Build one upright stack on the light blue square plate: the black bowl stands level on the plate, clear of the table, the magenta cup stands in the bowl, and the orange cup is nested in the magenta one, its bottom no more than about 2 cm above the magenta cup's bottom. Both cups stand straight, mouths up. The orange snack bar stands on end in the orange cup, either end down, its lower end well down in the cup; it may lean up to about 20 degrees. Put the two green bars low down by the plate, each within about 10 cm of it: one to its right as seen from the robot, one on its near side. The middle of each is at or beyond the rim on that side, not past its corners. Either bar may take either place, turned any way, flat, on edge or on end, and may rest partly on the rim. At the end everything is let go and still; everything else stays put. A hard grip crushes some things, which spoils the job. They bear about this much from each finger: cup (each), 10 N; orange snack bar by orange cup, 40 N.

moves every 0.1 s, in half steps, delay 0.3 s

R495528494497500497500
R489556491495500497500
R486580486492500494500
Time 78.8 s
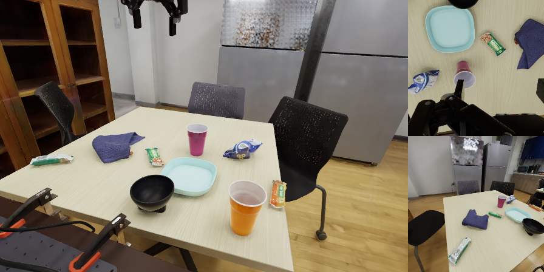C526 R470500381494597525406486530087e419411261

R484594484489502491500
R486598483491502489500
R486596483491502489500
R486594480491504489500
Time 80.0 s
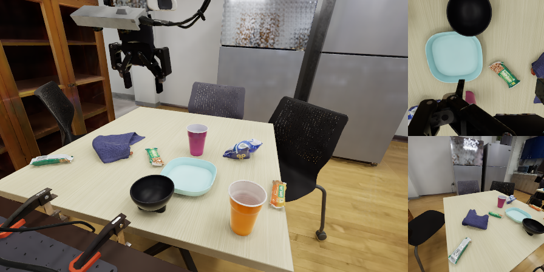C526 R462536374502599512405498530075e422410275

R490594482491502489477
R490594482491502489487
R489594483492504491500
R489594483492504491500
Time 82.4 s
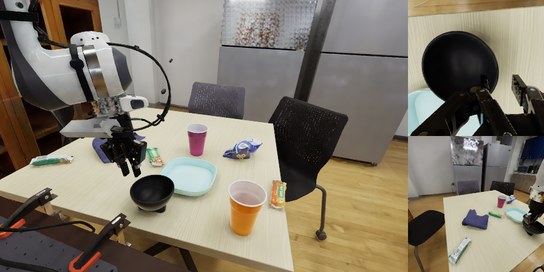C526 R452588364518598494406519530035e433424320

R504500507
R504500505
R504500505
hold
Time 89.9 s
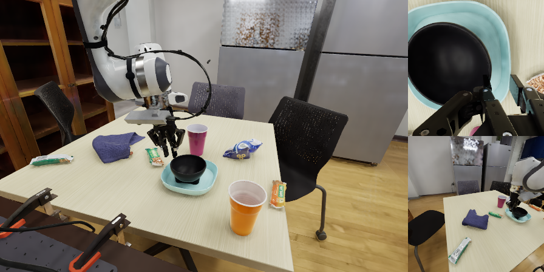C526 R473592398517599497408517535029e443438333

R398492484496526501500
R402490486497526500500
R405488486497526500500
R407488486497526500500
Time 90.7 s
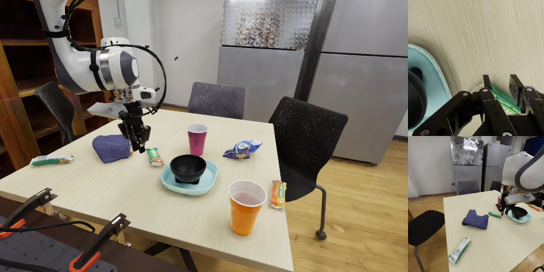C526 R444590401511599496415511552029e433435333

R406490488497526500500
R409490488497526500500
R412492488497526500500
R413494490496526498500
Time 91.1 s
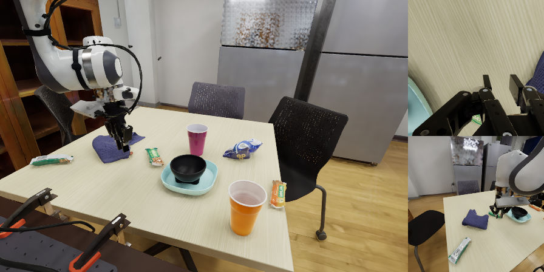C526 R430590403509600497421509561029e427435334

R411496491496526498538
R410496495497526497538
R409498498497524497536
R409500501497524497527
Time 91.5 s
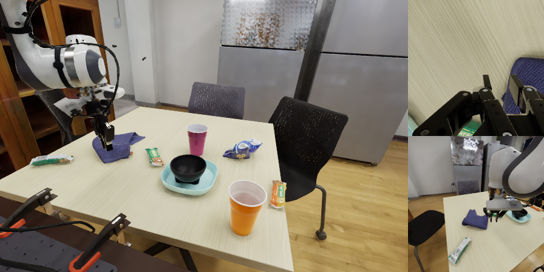C526 R414590403506600497428506569031e421435335

R409504501497526500518
R410506502497526500510
R410510502496526498500
R410510505496526498500
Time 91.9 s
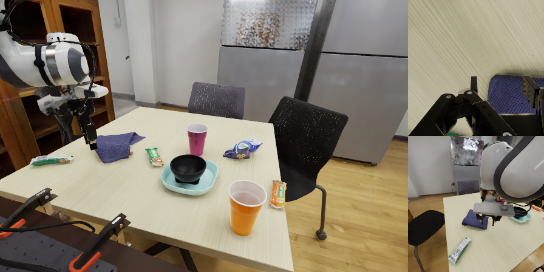C526 R400589404504600498435504576066e415435335

R407510505497526497500
R407510505497526497500
R409514504497526497500
R413516505497526497500
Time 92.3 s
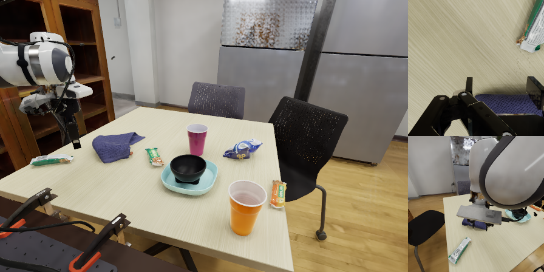C526 R386590406502600499443502582067e409437336

R442516502497520497500
R450520503497520497500
R460522502496520495500
R463524503496520495500
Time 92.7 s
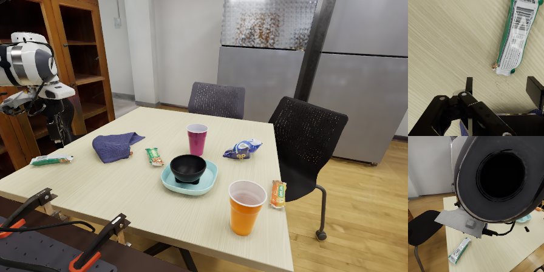C526 R373590407500600500450500587067e404439337

R467522501496516495500
R474526501496514495500
R483526499498514494500
R490526498498514494500
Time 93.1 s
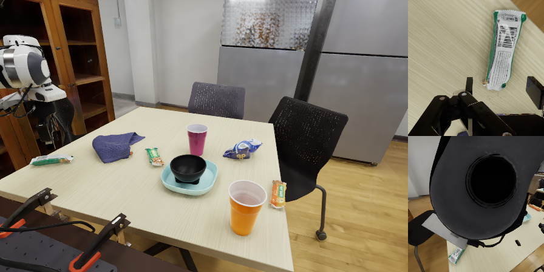C526 R365593408499600500457499590067e400441338

R492526499499512496500
R492526499499512496500
R490524501500512497500
R491524502500512497500
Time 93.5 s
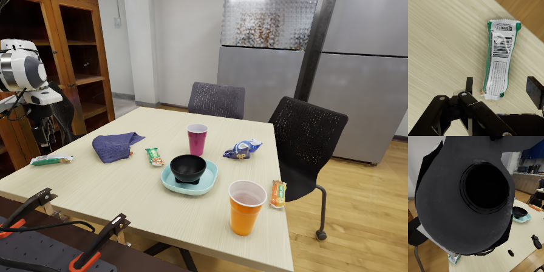C526 R363595408499600500461500592067e398444339

R493520501502510496500
R496514501502508496500
R497510500502506496500
R498508501502506496500
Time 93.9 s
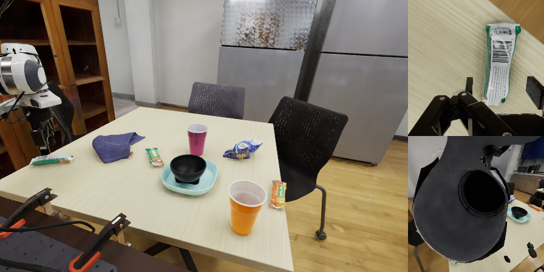C526 R362598408498600499463500593067e397445340

R498508501500506494500
R500508500500506494500
R499508498
R497506497
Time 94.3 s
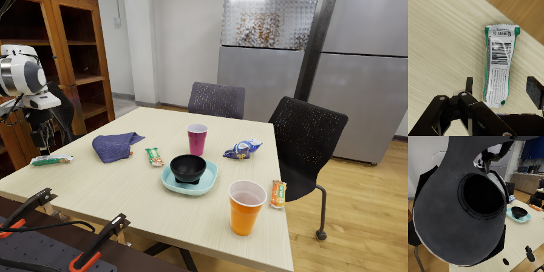C526 R362598408499600500464500593067e396446340

hold
hold
R504498502
R504498499
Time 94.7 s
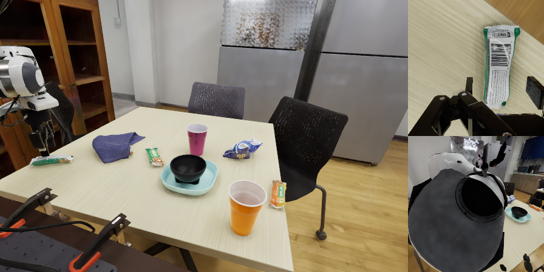C526 R361599408500600500466500594067e394447340

hold
hold
hold
hold
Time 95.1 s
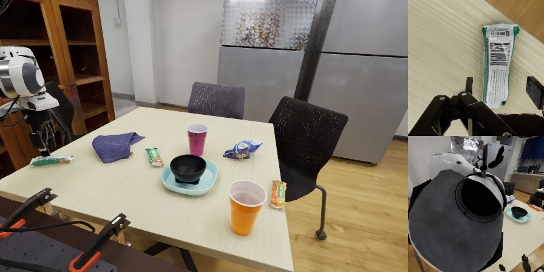C526 R361599408501600500466500594067e394447340

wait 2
R493514498498502501500
R484530500498506501500
R482548500498506501500
R481562503
R484560506
R485554510
R486536514
R486522514505502503500
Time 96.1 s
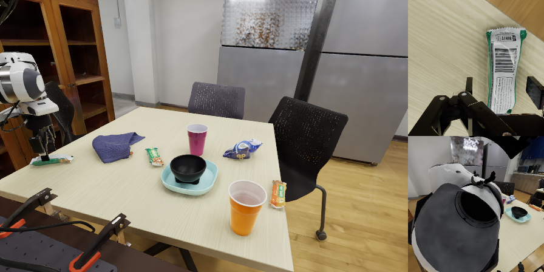C526 R361606406501600498468503595067e393451342

R489510515505502503460
R490504513507502502460
R489504512505502503460
R491504511505502503460
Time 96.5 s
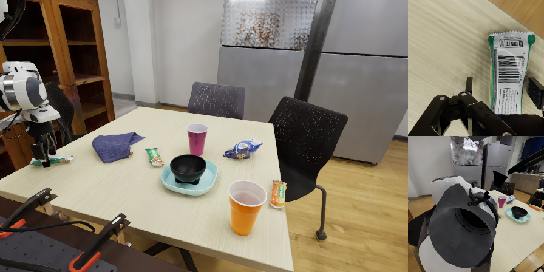C526 R360610407501600497468503595065e392455344

R492504506504502502460
R495506504503500500461
R498476501503500500461
R503448500502500499461
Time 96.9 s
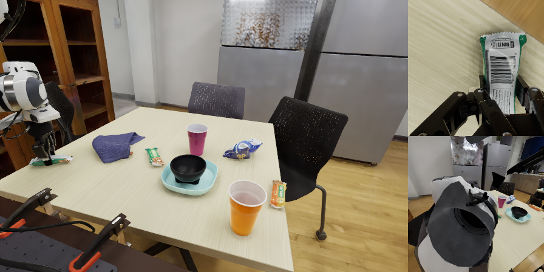C526 R359610408500600499469501595038e392455344

R525428489
R546410480499502498490
R574418461
R593432445
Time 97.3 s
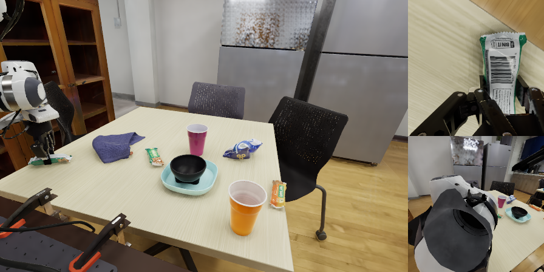C526 R358608409500600501469499595038e392453343

R603448436
R605460435496498501490
R603464436
R600466439
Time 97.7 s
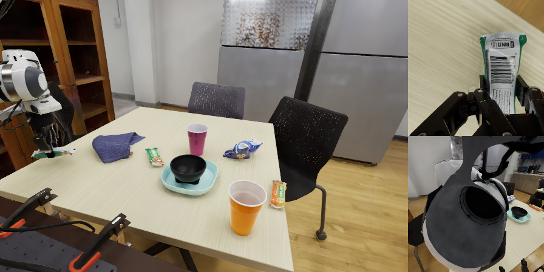C526 R367600407501600501471500596038e395446340

R599466440
R596464440
R594464441
R594464441501496502490
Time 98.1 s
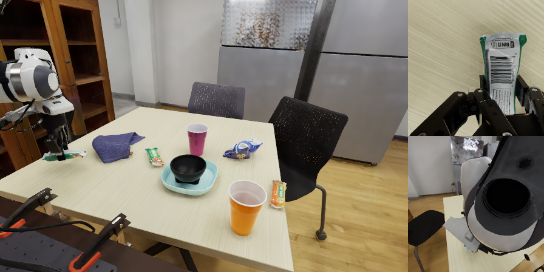C526 R381600401501600500473500596038e401442338

R594464441
R594464441
R593466443
R591466444
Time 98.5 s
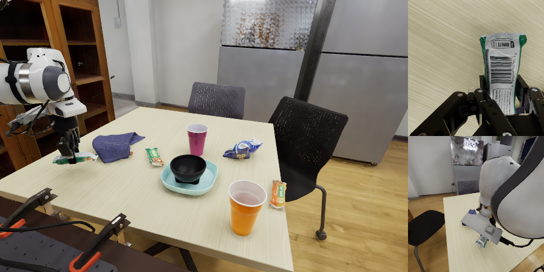C526 R394599395501600500473500596038e407438337

R591468444498496501490
R591468444
R590470445
R590472445
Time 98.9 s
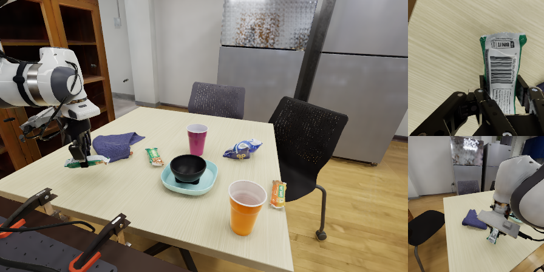C526 R408598389501600500474500597038e414435335

R590474445501494502490
R590474445501494502490
R588476447501494502490
R588476447500494503490
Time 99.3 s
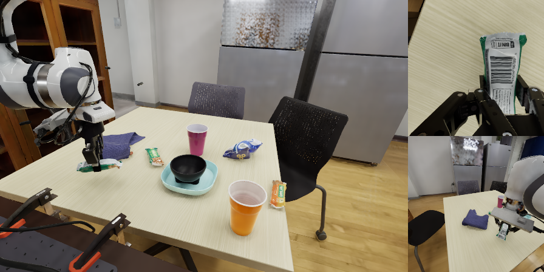C526 R421597383501600499475501597038e420433333

R587476448501494502490
R587478448501494502490
R584478448501492502490
R582480449501492502490
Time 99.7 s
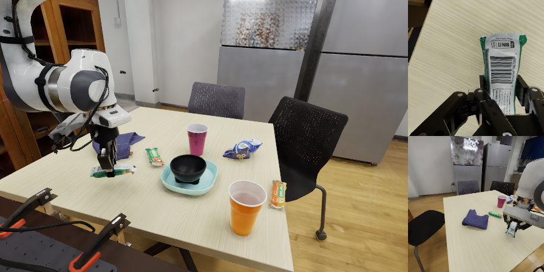C526 R433598378501600499476501597038e427432332

R584480450501492502490
R584482450501492502490
R584482450501492502490
R584484450501492502490
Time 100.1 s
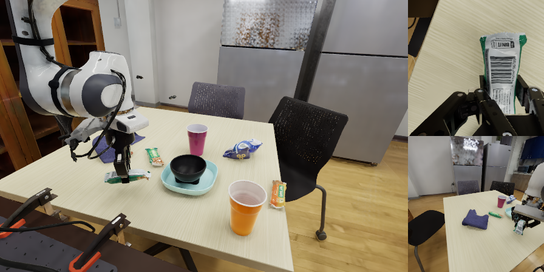C526 R447598371501600499478501597038e435432330

R582486449501492502490
R581486450501492502490
R581488453501492502490
R581490453501492502490
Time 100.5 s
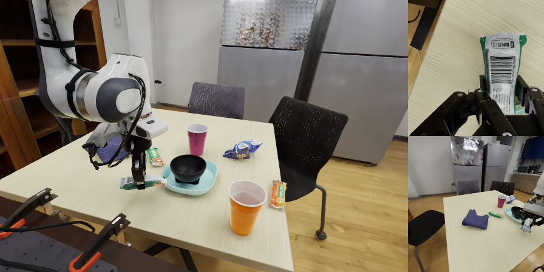C526 R461598365501600499478501598038e443432327

R576502460501492502490
R568510466501492502490
R549514477501492502490
R532524486501492502490
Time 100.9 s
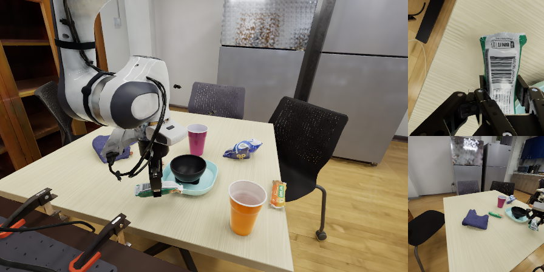C526 R473599359501600499479501598038e451433323

R519530495501492502490
R513532497501490502490
R512530498501490502490
R510522497501492502490
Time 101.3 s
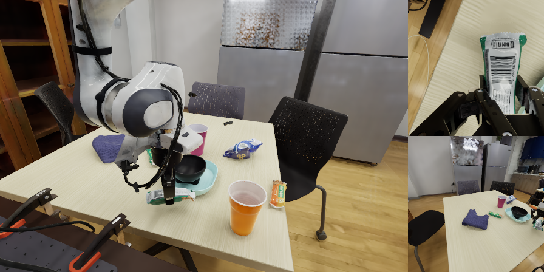C526 R479601355501600499480501598038e455435322

R510516497501492502490
R510514497501492502490
R507512496501492502490
R507514496501492502490
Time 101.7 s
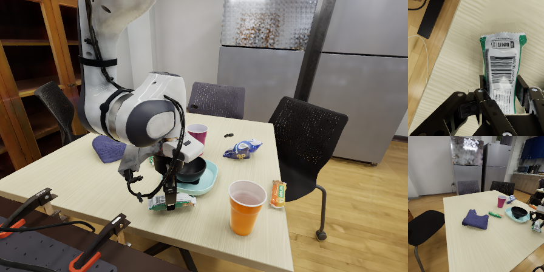C526 R480606355500600499480501598038e458439325

R506512498501492502490
R506508498501492502490
R506502498503492500490
R506498498503492500490
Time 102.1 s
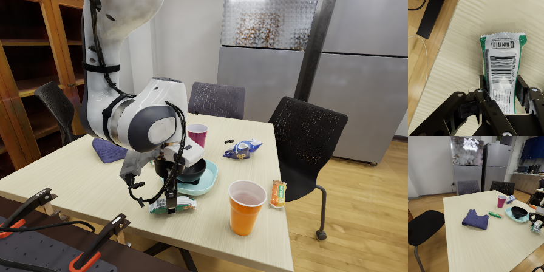C526 R480609355500600499480501598038e459441326

R505494496500492500490
R505494496500492500490
R503494495500492500490
R503494495500492500490
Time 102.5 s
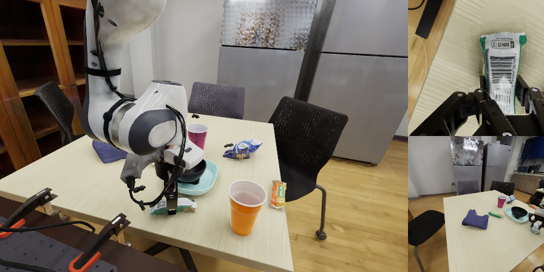C526 R480610356500600500480500598038e460443327

R503494495
R502494496
R502494496
R502494499
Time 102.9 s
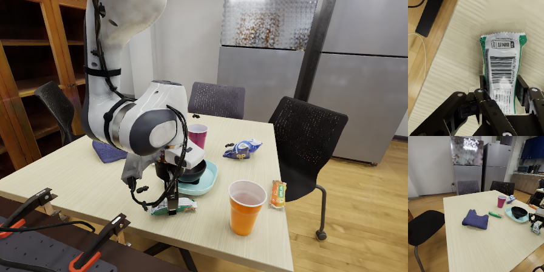C526 R481610355501600500476501597038e460443327

R500494500
R498494501
R496496501
R496496501
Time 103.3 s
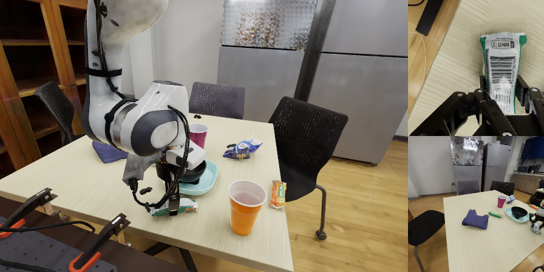C526 R481610355501600500476501597038e460442326

R496496501
R494496500
R494498500
R494498500
R496500498
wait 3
